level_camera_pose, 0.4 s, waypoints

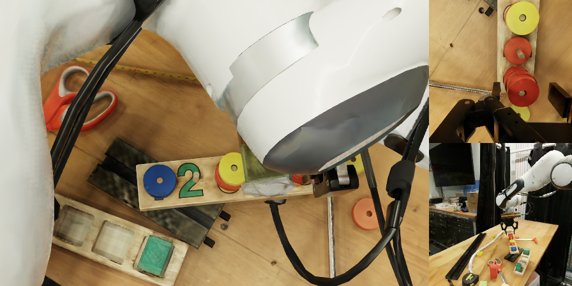R 100 603 156, -8 99 -9, -12 8 99, 53. Camera 677, 0 96 27, 100 0 0
R525651289492599491488508599053

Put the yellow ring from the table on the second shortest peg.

R528646290493599492488507599053
